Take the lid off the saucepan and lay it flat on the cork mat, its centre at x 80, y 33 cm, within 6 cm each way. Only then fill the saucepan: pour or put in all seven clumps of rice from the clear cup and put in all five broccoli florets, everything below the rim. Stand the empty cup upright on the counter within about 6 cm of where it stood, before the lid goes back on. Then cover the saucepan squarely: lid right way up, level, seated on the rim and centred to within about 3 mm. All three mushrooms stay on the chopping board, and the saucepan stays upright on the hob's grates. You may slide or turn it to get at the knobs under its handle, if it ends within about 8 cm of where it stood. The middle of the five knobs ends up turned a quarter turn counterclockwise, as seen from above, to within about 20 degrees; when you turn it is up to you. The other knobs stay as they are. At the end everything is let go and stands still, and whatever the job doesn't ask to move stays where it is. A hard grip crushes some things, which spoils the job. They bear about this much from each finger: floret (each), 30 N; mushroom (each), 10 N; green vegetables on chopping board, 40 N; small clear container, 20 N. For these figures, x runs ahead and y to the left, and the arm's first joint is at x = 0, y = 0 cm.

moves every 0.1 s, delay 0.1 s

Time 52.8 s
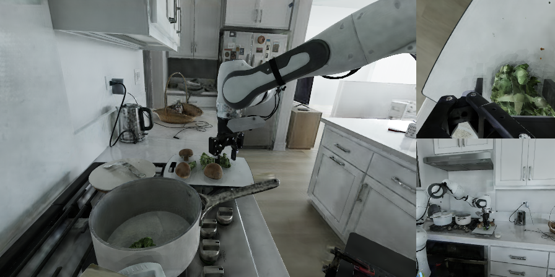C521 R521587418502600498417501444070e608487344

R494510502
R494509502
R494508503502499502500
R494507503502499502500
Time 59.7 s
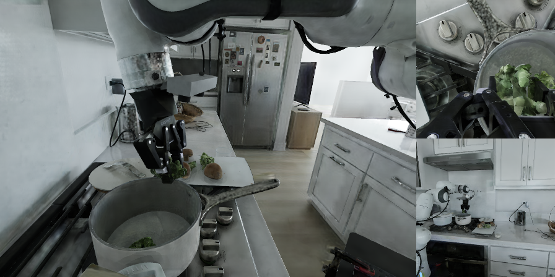C521 R485557336524597494471501404042e587497330

R491536472498490499490
R496541479499492500490
R499545486499494502490
R504547491499495502490
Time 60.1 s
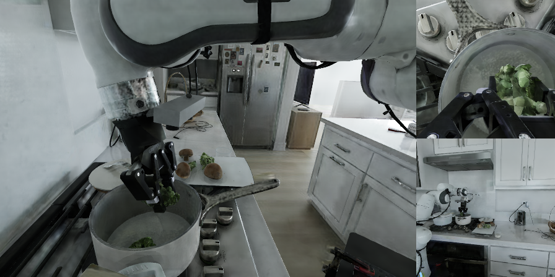C521 R483568329528596494476501403042e583500328

R507543493499496503490
R509537494500496503490
R509529495500497503490
R510522495500497503490
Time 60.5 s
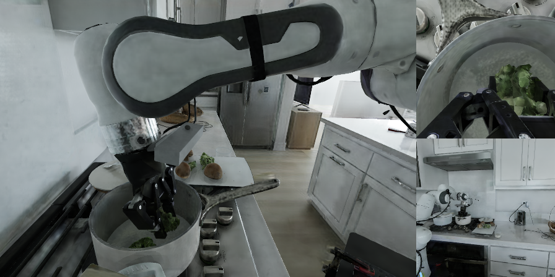C521 R484580328529596494477501403042e584500328

R508514496500497504490
R507511496500497504490
R506509496500497504490
R506509497500497503490
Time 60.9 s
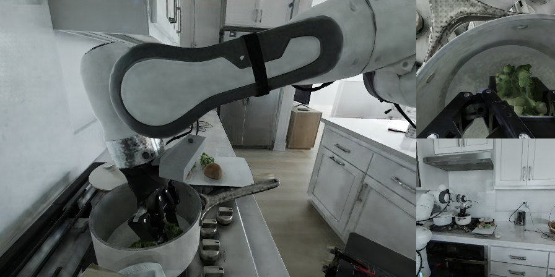C521 R486584328529596494477501403042e585499328

R506510497499497503490
R505511497499497503490
R505511497499497504490
R504508497499497504490
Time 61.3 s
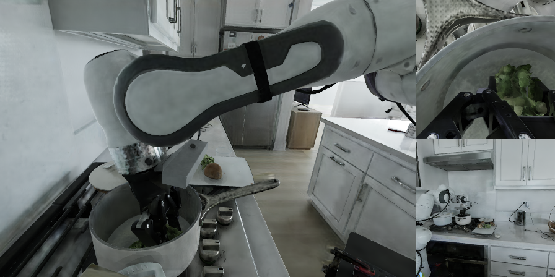C521 R487587327529596494477501403042e585499328

R504505497499497504490
R503502498499497504490
R502501498499497504516
R502500498499497503516
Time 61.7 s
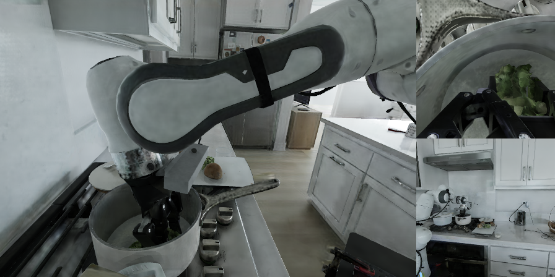C521 R487588327529596494477501403042e586498328

R502501498499497503516
R503501498499498503508
R503502498
R503502498
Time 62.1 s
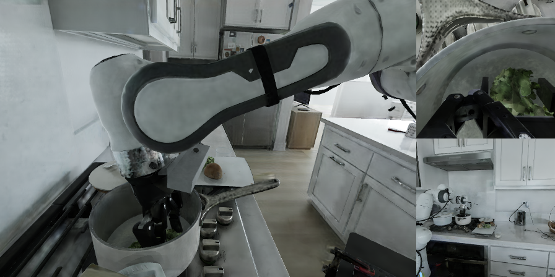C521 R487588327526596495479500402058e587497328

R502502498
hold
R499501499
R498500499
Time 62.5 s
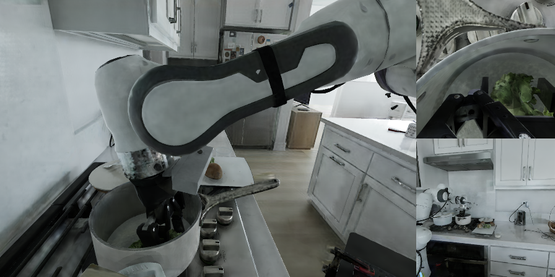C521 R488588327526597495480500402058e588496328

R498500499
R498500499
R498500499
R498500499
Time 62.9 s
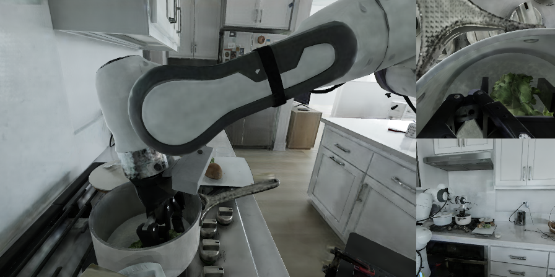C521 R488588327526596494479500402058e588496328

R498500499
R498500500
R498500500
R498500500
R498500500
R498500500
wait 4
R496477501502500505500
R492452502503500511500
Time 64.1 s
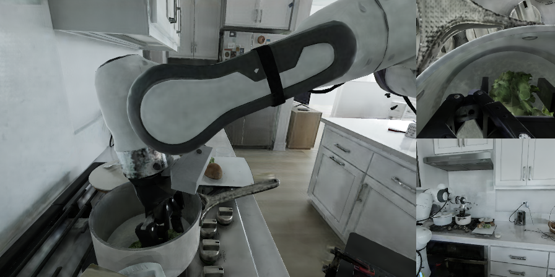C521 R487588327525597494479499402058e589495327

R490430504504500516500
R494416506505500519500
R502424518508504519529
R510439530510509517529
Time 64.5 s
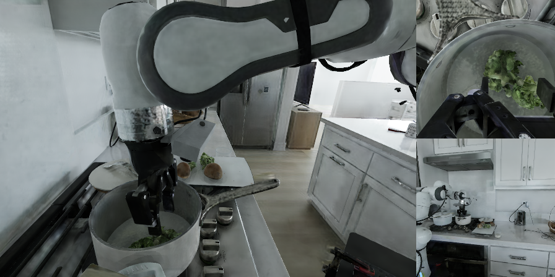C521 R481566327508600496479498402060e596491327

R518467542511514513526
R524489548512518510518
R523502539509516506509
R524508539509516505500
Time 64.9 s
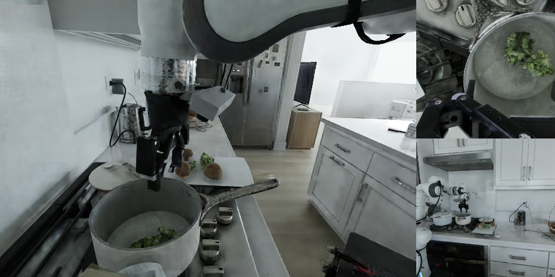C521 R483557339496600504466502406087e606485326

R524508541509517506500
R525506542510518506500
R527504545510518506500
R528503546510519507500
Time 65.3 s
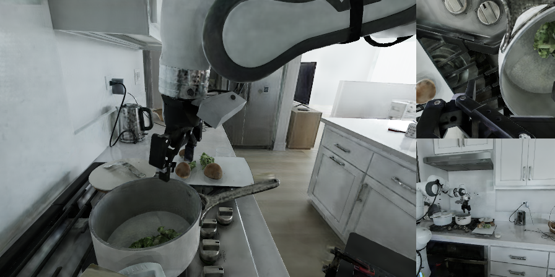C521 R487559351492599511452506413087e611483327

R527503543510518507500
R528504544510518507500
R528504544510518507500
R526504542509518506500
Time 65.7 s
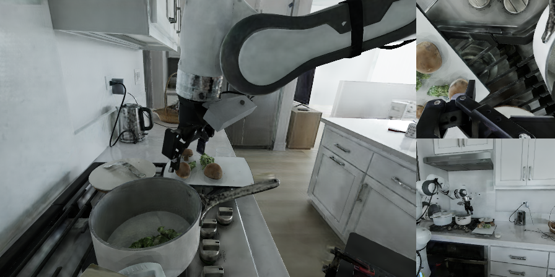C521 R492560365489597520437509423087e616481328

R526504543509518507500
R526504543510518507500
R525503541510517507500
R525503541510518507500
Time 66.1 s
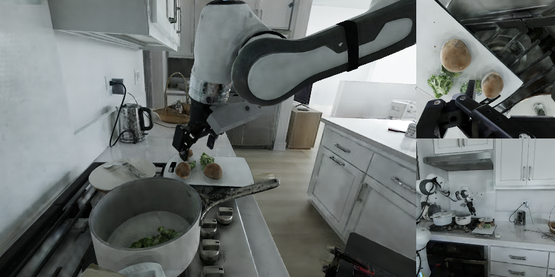C521 R496561379488595530424510436087e619481329

R525503542510518507500
R524503541509517507500
R524503541509517507500
R524503542509518507500
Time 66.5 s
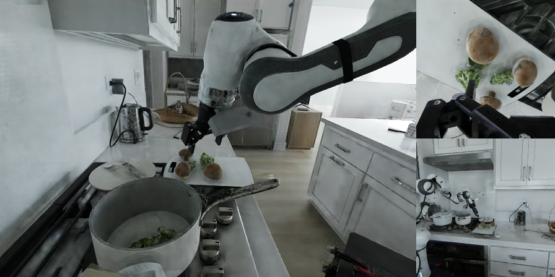C521 R501562392489592538413510451087e621480330

R523503540509517507500
R523504540509517507500
R522504541510517507500
R520505539509516507500
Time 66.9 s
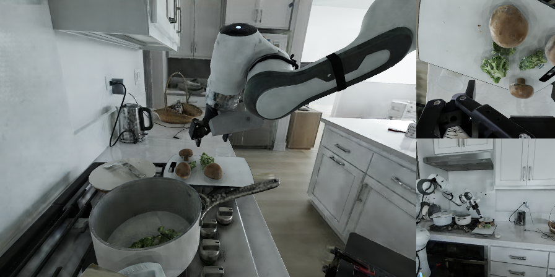C521 R507563405491588547406508468087e621480331

R519508540509517507500
R519511541509517507500
R515511534508514506500
R514514534507512506500
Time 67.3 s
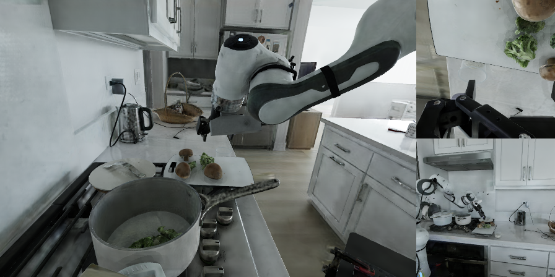C521 R512564418495584555401504485087e621481333

R515516536506510505500
R513515531506508504500
R514518532504505503500
R513520529503502502500
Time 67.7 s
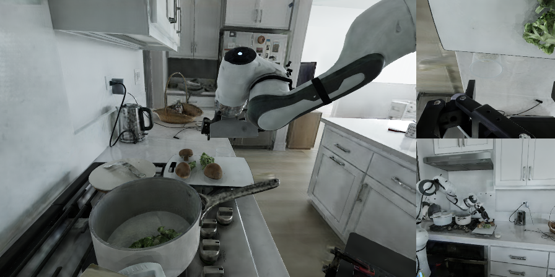C521 R516568428498581558400501494087e618482336

R512520527502501502500
R511518524
R509514517
R507512513
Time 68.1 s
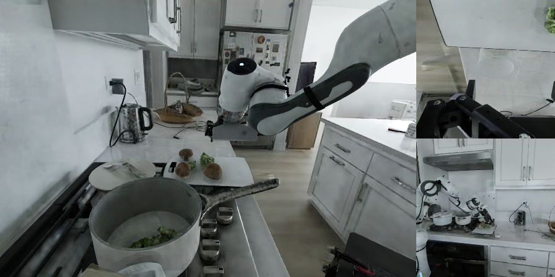C521 R519574436498581558400500496087e616483338

R506510510
R505509508
R505509507
R505508507
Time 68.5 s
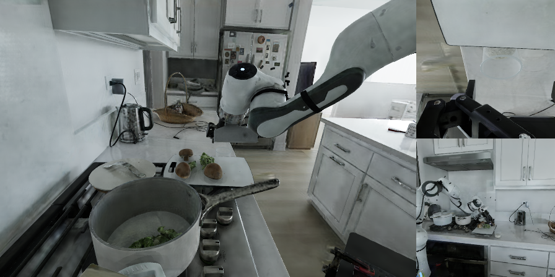C521 R520576439498581558400500496087e615484340

R505508507
R505508507
R504507505
R503505503
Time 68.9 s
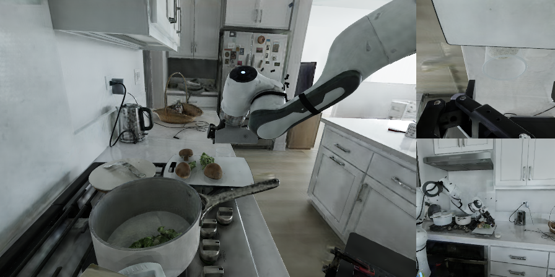C521 R521578441498581558400500496087e614484340

R502503501502498500500
R502502500502498500500
R502502500
R502502500
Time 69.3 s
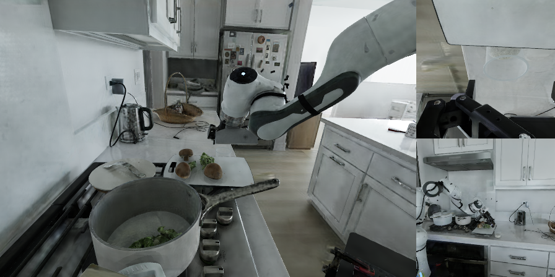C521 R521578442498581559400500496087e614484341

R502503499
R502502498
R501501497
R501500497
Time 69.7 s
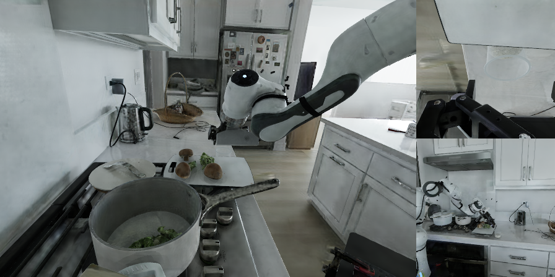C521 R522579442497580560400500494087e614484341

R501498497
R501498498
R501498499
R502498499
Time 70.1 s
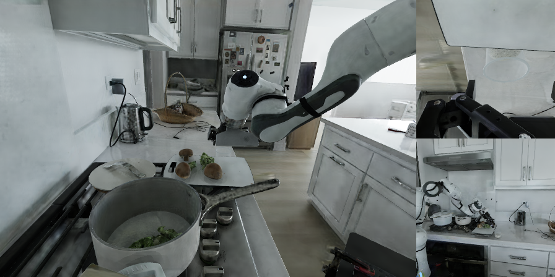C521 R521579442497580560400500495087e614484341

R502498499
R502499499
hold
hold
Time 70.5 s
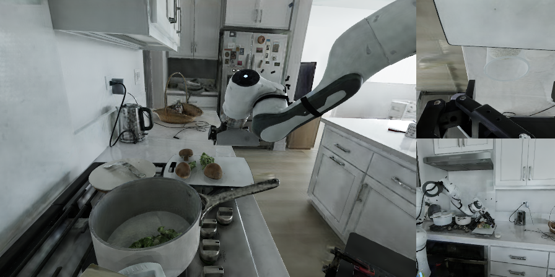C521 R522578442496580560400500495087e615484341

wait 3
R499510508
R499521516
R498531523
R495539528
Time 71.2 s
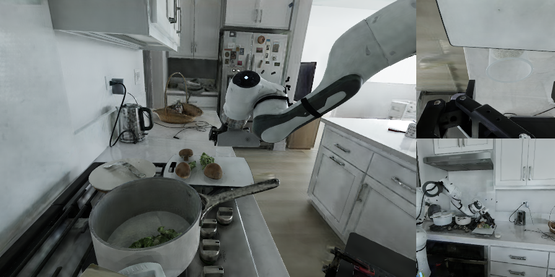C521 R523581443497580560400500495087e614485342

R494535525
R492528522
R490520518
R490515515
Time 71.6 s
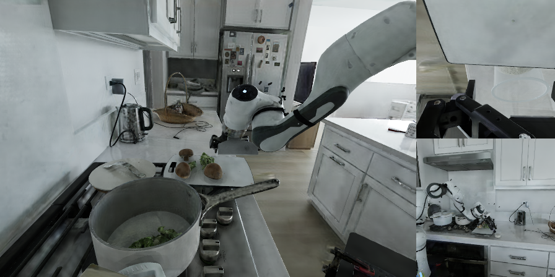C521 R524591448497581559400500495087e609487346

R491509513
R492505512
R492502511
R493501510
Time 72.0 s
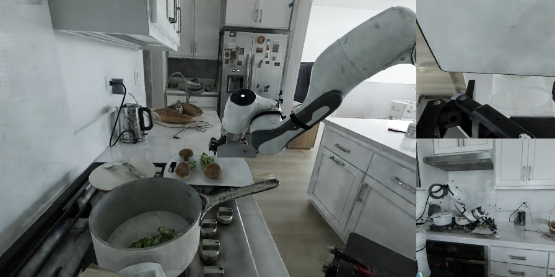C521 R523593448497581559400500495087e608488347

R493502510502500500475
R493502509502500500475
R494503508501500500478
R495502505501500500487
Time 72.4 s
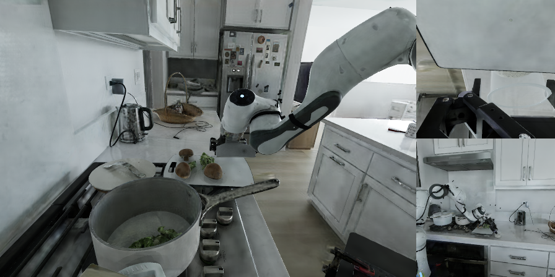C521 R522593450497580560400500495066e607489347

R496501502
R498501499
R499501498
R500501498
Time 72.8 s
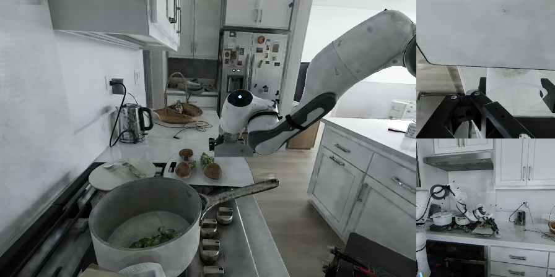C521 R521593451497580560400500495063e606490348

R501501498
R501501498
R501501498
R502501498
R502486498
R502471498
R502456498
R503444498
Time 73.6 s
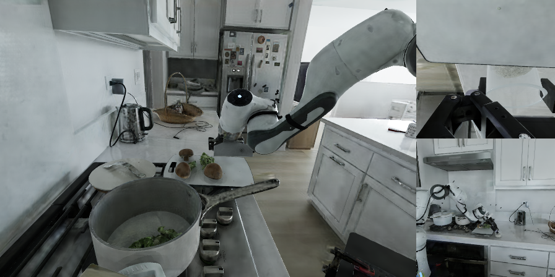C521 R520590452496579561400499495063e607489347

R505446496
R506454494498500498500
R507470493497500497500
R506483493497500497500
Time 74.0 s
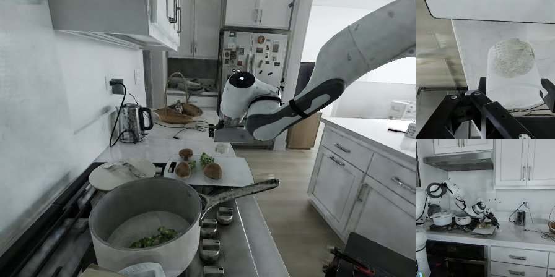C521 R520577452495578562400498495063e610487345

R506491494497499497500
R505494494497499497500
R505494494497499497500
R505494494497500498500
